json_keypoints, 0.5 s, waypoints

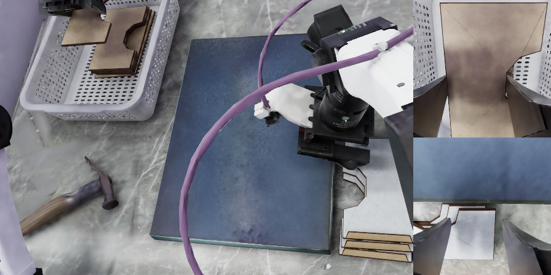R 310 -164 37, -1 29 -96, 100 -3 -2, 62. L 567 328 141, 56 -3 -83, -2 -100 2, 67. Camera -19 -189 717, 43 33 -84, 13 -95 -30
{"right": {"points": [311.1, -198.7, 152.1, 269.4, -162.5, 38.0, 351.0, -164.8, 36.7]}, "left": {"points": [499.7, 331.4, 240.1, 566.3, 284.7, 141.7, 568.4, 371.5, 140.3]}}

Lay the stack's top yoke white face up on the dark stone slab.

{"right": {"points": [311.0, -197.8, 147.8, 268.9, -161.2, 33.9, 350.9, -162.2, 32.8]}, "left": {"points": [506.2, 331.6, 206.1, 571.8, 305.7, 106.3, 572.8, 351.9, 105.7]}}
